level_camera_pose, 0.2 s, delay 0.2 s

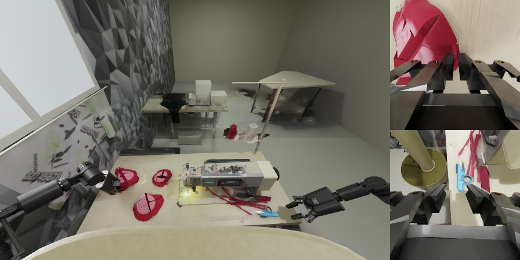R 498 748 283, -57 82 3, 5 0 100, 39. L -498 822 443, -1 97 23, 3 23 -97, 9. Base. Camera 844, 0 61 80, 100 0 0
R625687321443582503505500600039 L375706361499597523503523403009 B500500500

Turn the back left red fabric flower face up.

R625687321443582503505500600038 L376690365499598521504521402007
